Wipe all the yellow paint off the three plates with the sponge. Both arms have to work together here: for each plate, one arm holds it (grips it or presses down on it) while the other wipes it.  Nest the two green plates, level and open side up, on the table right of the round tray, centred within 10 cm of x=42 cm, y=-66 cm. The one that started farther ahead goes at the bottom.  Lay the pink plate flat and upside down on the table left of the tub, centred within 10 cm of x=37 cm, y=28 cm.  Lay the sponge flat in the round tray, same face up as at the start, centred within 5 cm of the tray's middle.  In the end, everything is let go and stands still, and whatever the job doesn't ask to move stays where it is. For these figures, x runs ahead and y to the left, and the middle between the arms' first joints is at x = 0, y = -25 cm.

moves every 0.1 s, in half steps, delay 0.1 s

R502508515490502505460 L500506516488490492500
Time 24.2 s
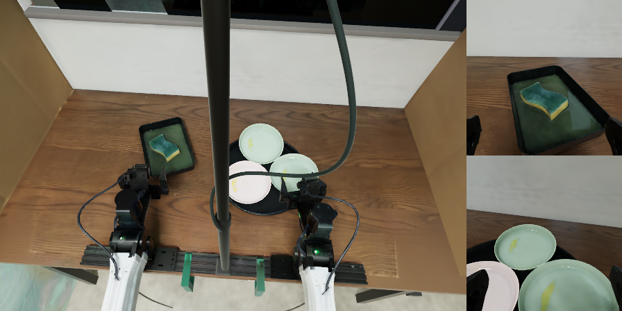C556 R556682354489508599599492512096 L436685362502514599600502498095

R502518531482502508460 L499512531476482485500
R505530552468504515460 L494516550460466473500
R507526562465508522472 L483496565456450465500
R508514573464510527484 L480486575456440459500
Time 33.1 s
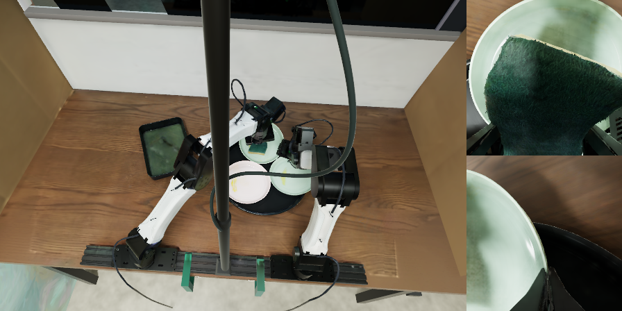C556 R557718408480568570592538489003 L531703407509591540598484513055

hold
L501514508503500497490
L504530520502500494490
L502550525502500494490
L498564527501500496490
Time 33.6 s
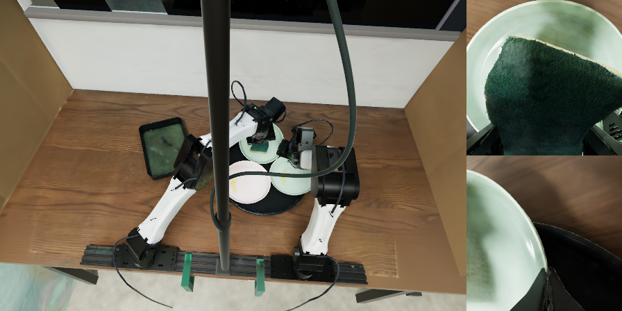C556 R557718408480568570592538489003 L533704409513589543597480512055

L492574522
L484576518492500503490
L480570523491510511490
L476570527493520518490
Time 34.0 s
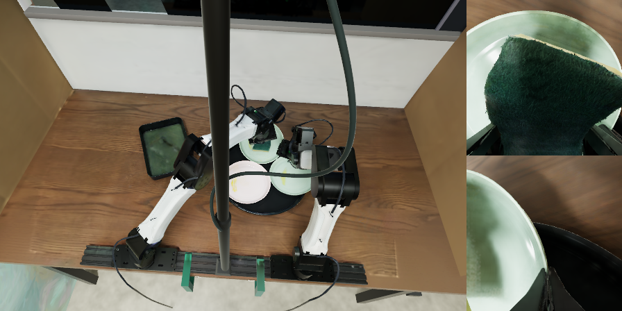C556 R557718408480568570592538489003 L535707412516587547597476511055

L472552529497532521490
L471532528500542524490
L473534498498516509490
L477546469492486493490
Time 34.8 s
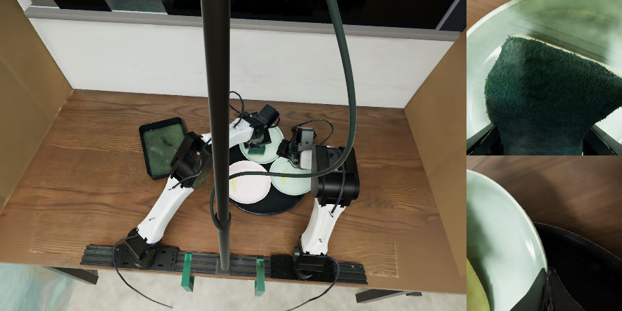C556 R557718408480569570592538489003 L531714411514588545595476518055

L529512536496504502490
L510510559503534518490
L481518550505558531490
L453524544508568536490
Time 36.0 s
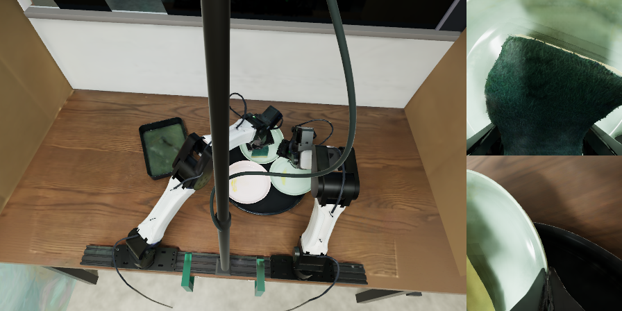C556 R557718408481569570592538489003 L534713410515589544593473524055

L510524528
L501530517
L492534509496502505490
L491536508496502505490
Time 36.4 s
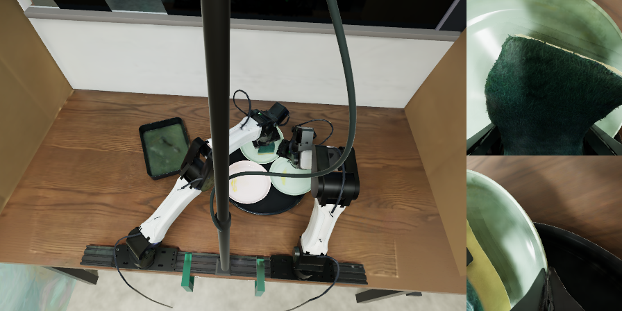C556 R557718408481569570592538489003 L539711412515588545592471526055

L489538506495502506490
L489538506495502506490
L489532506496502505490
L490520505
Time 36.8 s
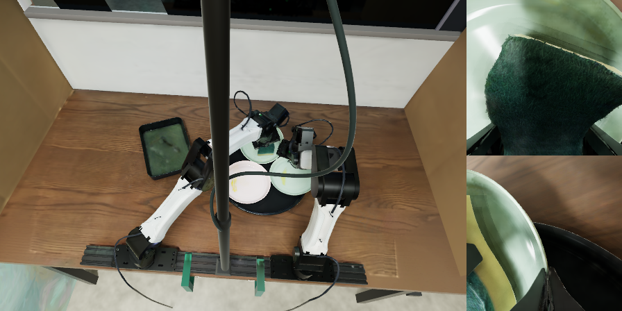C556 R557718408481569570592538489003 L538714412515589544593472525055

L492512503
L492512503
L493512502
L493512502
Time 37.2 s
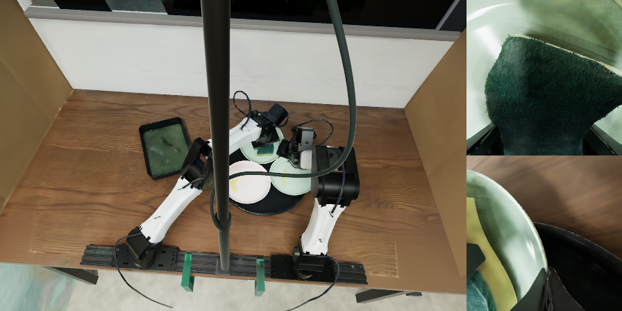C556 R557718408481569570592538489003 L538714413515589543593472525055

L494512500
L494512500
L488500495
L484488491
L475468483
L469448475
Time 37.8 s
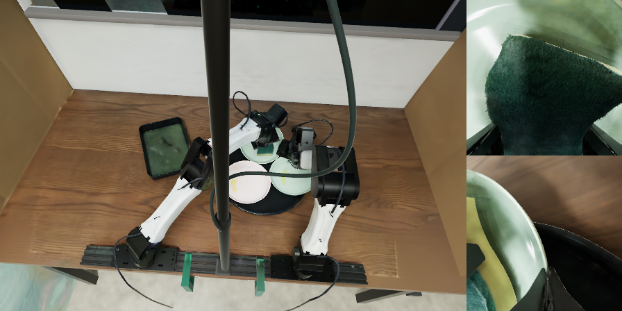C556 R557718408481569570592538489003 L538715412515589543593472524055

R498498506 L464406471
R496496510 L464366466
R496486523 L475332468509500492490
R497476534 L485312468513502488490
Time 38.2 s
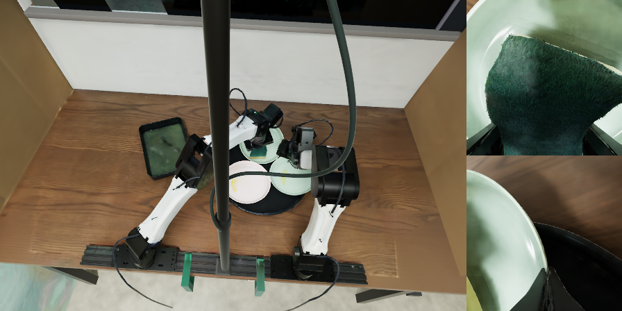C556 R557718408481569570592538488003 L530711407509592537594480527055

R494452540496502502498 L496346478513502488490
R492428546495502503498 L508382488513502488490
R507408541486502507498 L511412494512502489490
R521388540481502510498 L512424492511500491490
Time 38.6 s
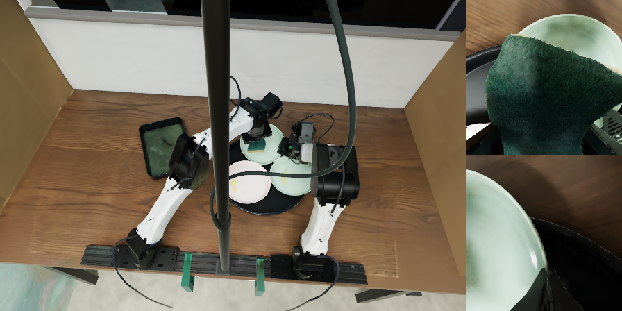C556 R558718407484579559593532482003 L527698405509592538594479527055

R566396528491502511498 L512426495512500489490
R608416522505502512498 L512428495512500489490
R633444499505502512498 L514432493511502488490
R633452494505498515498 L514432493511502488490
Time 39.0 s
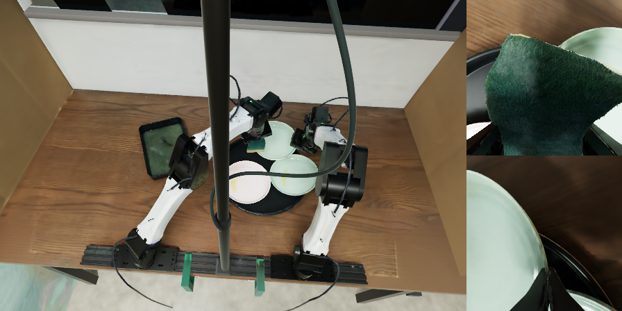C556 R572711404487588545593527474003 L527697405509592539594479527055

R628450500509494514498 L519436485508504488490
R629452501512492513498 L524450479503504487490
R630452500511492512498 L540476458493510486490
R635452501512492511498 L557500435485516484490
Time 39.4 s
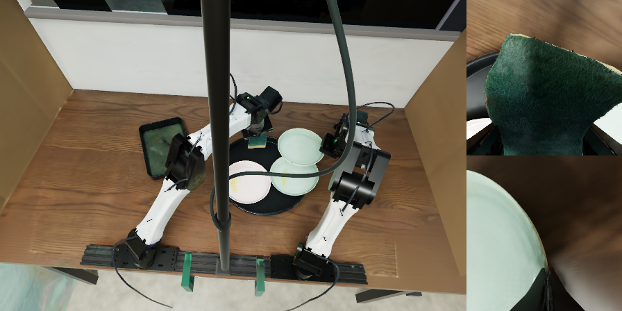C556 R597710395485592537591527470003 L527690405513590542593475525055

R638454503513492509498 L568510416476520482490
R642456502515492507498 L570514407473522479490
R629472507517494504498 L569518406470520479490
R616486511519496503498 L567522405469520481490
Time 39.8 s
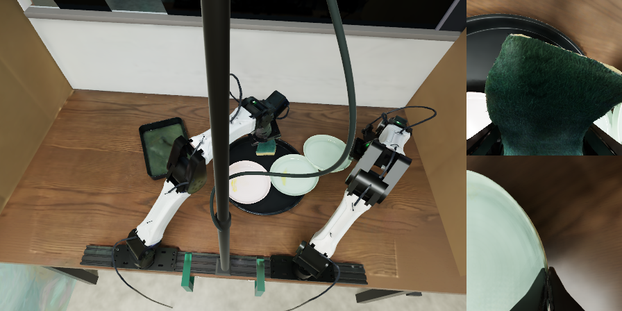C556 R622709388481593531591528469003 L536690395523591533593469519055

R585510515520496504498 L568522403469520481490
R565530520520498504498 L568522400469522481490
R547530519519500506498 L559518411470518482490
R543520527522502506498 L551514420473516482490
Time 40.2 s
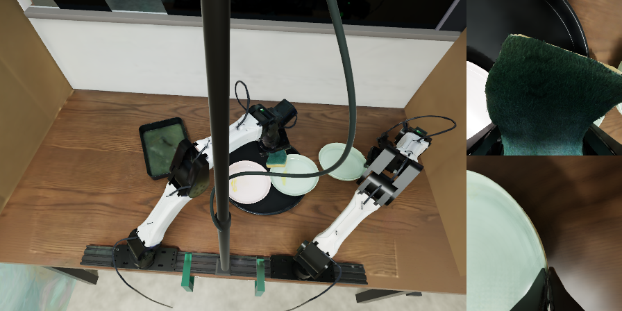C556 R635717384480594529592528471003 L546693383533592520592464513055

R532494533523504504498 L533508444479510487490
R522474538523504504498 L517508459484506494490
R517466539521506503498 L509506471488504495490
R514468539520506504498 L505506476490502496490
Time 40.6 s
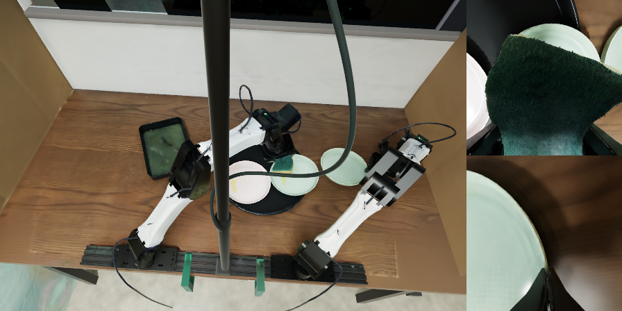C556 R638722383479593530592529474003 L550693378539591513591459511055

R511468536520508504498 L505506476491502498490
R511468536520508504498 L506504478491502498490
R506472529516508506498 L506502481493502499490
R504478522512506505498 L505502486
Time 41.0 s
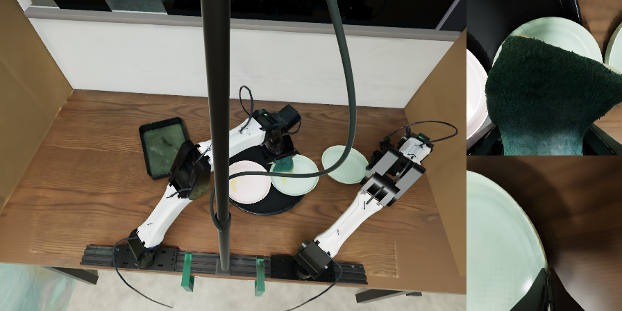C556 R640721385480592534592530474003 L551694376540591510590459512055

R501488514507504504498 L502502491
R498498506 L498502496
hold
hold
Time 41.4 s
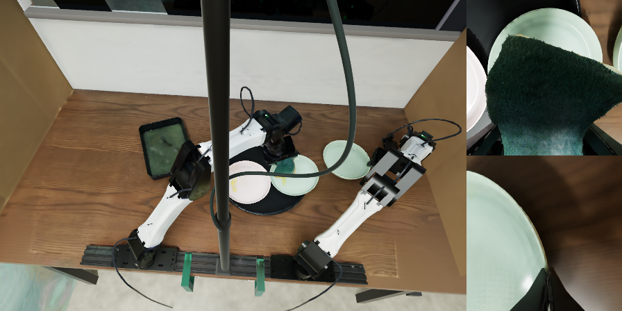C556 R640718388479590538591533474003 L551694375540591508590459512055

hold
hold
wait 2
R501512498500500500498
R500522497499502502498
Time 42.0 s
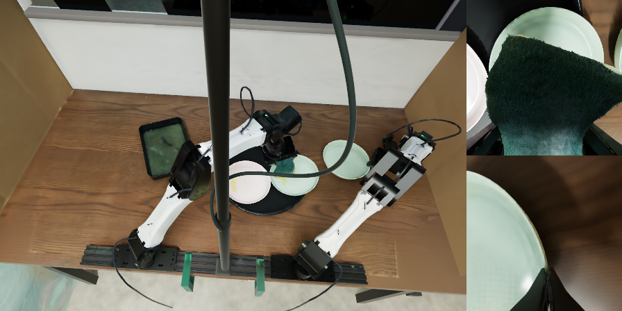C556 R640718388479590539591533474003 L551694374540591508590459512055

R497534495
R489544491496502505498
R486542488495502506498
R485536487493502508498
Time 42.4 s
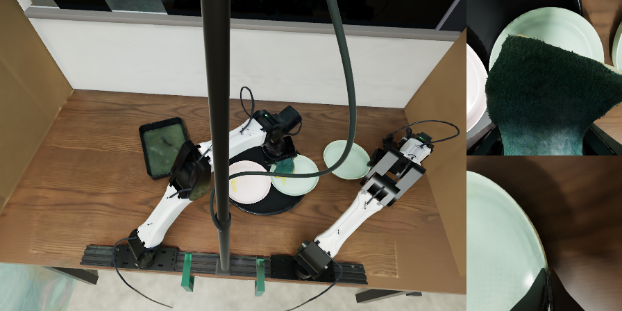C556 R642721389481589540591531474003 L551694374540591508590459512055

R486524488495502506498
R488516489496502505498
R486514488496500505498
R488512489496500505498
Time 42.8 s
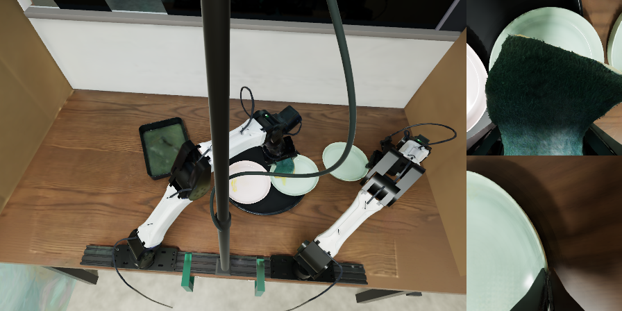C556 R641724389480590540591532473003 L551694374540591508590459512055

R488510489496500505514
R489510491496500505514
R491508492497500503510
R492506493
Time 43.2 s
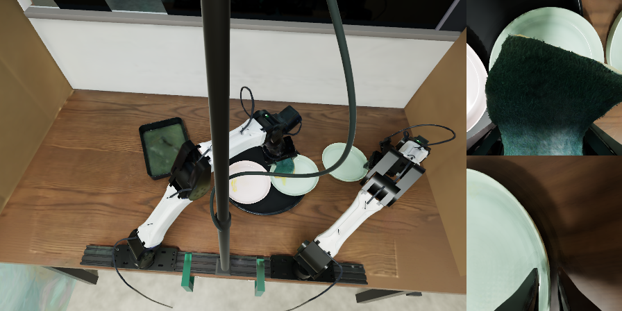C556 R641725388479590539590533473016 L551694374540591508590459512055

R495502496
hold
R503492500
R504488498
R508464488
R511440481
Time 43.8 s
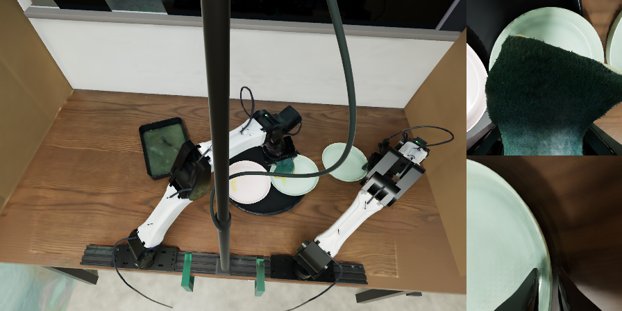C556 R639726387478590538590534472016 L551694374540591508590459512055

R501400480504500495512
R495358490509498489512
R466336500512492484506
R441336504513486479500
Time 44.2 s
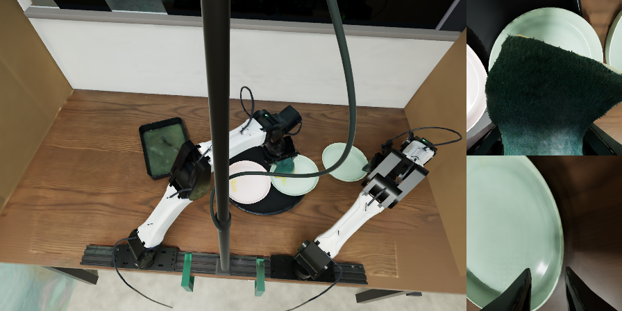C556 R637717381474590535587538469027 L551694374540591508590459512055

R398386496507472477500
R357440487498460477500
R341478481493452475500
R345488477492450469500
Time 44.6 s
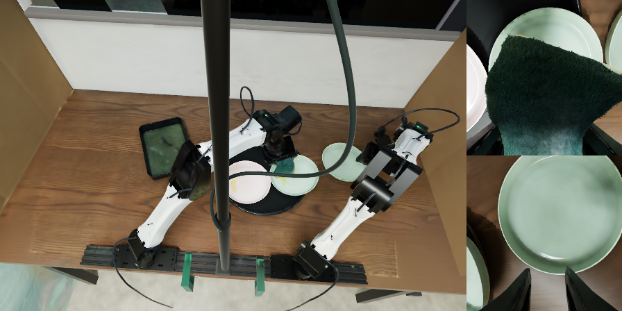C556 R619701380476591534593532481028 L551694374540591508590459512055

R365492475495458469500
R381496476497464473500
R416504480499478480500
R444510485499490486500
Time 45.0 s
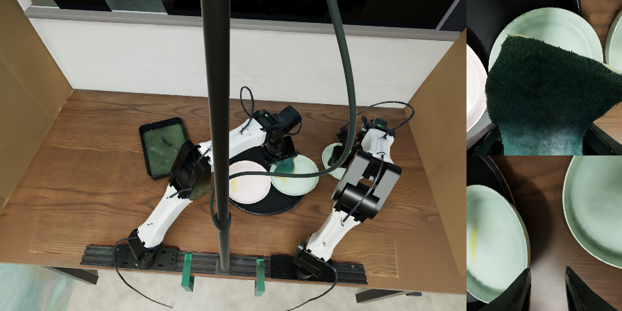C556 R594702377477594526597523503028 L551694374540591508590459512055

R475504492501498487500
R491494495501500490500
R500486500504500490500
R503482503504500490500
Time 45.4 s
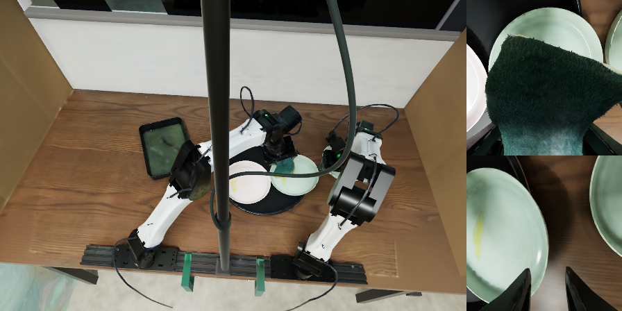C556 R589705375478595524598521505028 L551694374540591508590459512055

R502482501502498491500
R500484503502498491500
R500484503504498493500
R502490501
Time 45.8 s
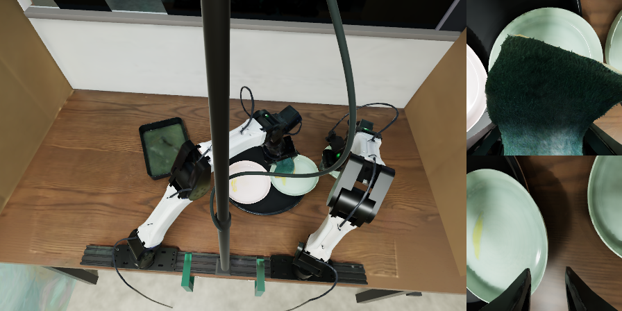C556 R589704375481595525598518506028 L551694374540591508590459512055

R503496500
R502500501
hold
hold
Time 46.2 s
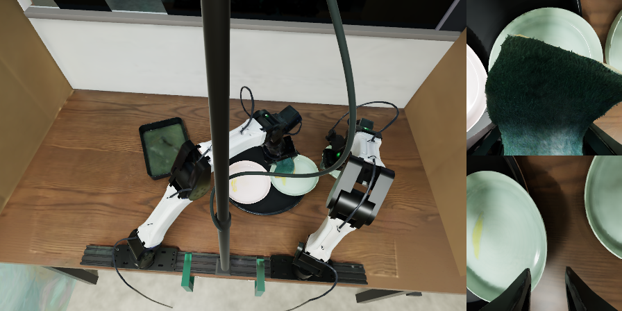C556 R589703375482595525598517506028 L551694374540591508590459512055

hold
R496516505
R493532508501500498500 L502502501
R485558508 L513510506497500497490
R482578505 L526518510494500495490
R485578505493502502500 L535542512489502498490
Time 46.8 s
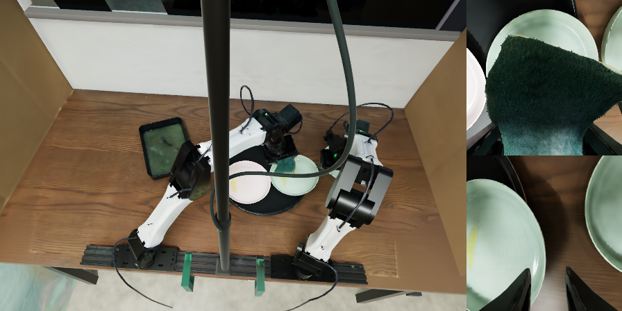C556 R588707378485594530599514508028 L552692375542590509590457511055

R487576499489502504500 L536568507483502501490
R492554493489502504500 L526572504483502504490
R494538492489502504500 L511564499485500505490
R497528492492502503500 L504540498490500502490
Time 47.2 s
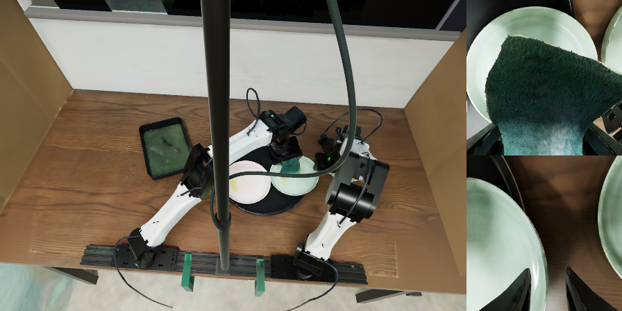C556 R587714380485594529599513508028 L557699377542591504590458513055

R497526492492502503500 L503522500
R497524492492502503500 L500518500
R497524492492502503500 L500516500
R498520493495502503500 L500518500
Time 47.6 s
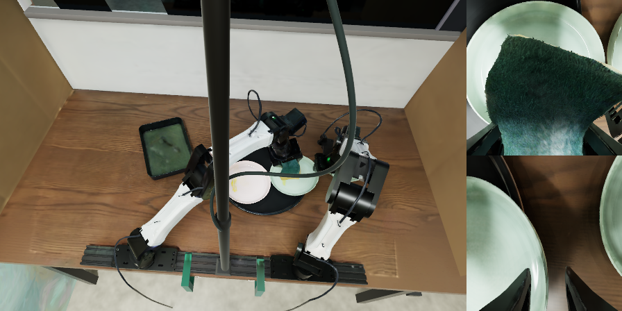C556 R587715379485595528599514507028 L558701376541591502590459513055

R498512493 L500518500
R500506497 L499518502
L497520500
R502500501500500500472 L496518502
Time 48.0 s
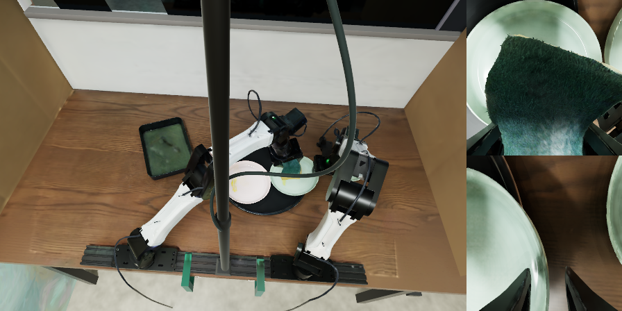C556 R586717378484595526599515506028 L558701376542591502590458513055

R500500500500500500472 L496516502
R502500501500500500493 L496508502
L496504502
hold
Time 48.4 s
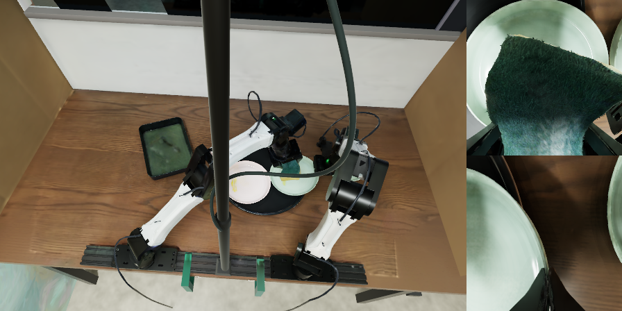C556 R586717378484595526599516505003 L558702376542591501590459514055

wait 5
R502496501501498496497
R502492501501498493497
R499482502502498486497
R496472502503498479497
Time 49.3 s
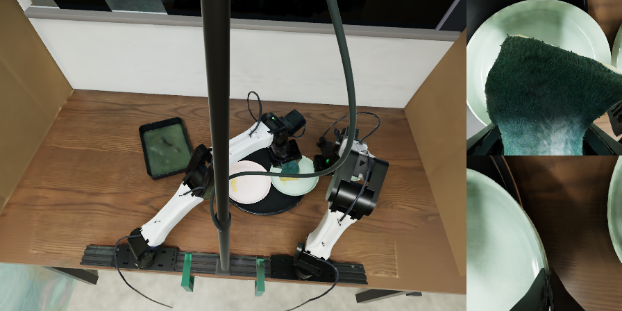C556 R586717378484595526599516505003 L558703376541591501590459514055

R499466502501498474497
R504464498502500473497
R507474495500502479497
R509482492499504483497
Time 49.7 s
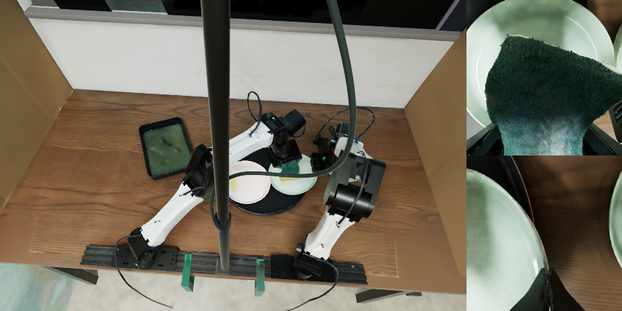C556 R584714380490596527599508509003 L558703376541591501590459514055

R511486491499506489497
R512488492499506489497
R512488492499506489497
R512488492499504489497
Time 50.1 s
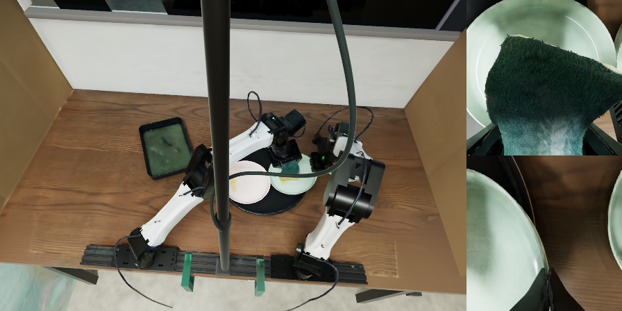C556 R584714380491596527599507509003 L558703376541591501590459514055

R512488492499504489497
R511494494499504492497
R505498494
R501502496
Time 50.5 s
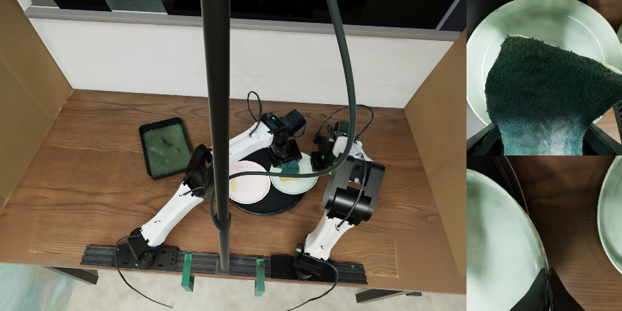C556 R585712379496596527600502507003 L558703376541591501590459514055

R503502497
hold
hold
L504518501
L507536501
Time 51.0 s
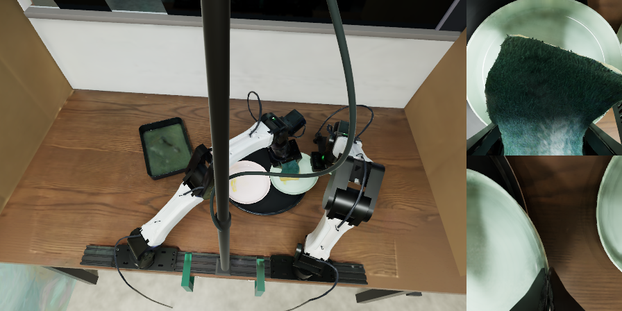C556 R585712379496596527600502506003 L558703377542591501590459514055

L508558499500500503490
L513568498
L514564496
L512566492498498506490
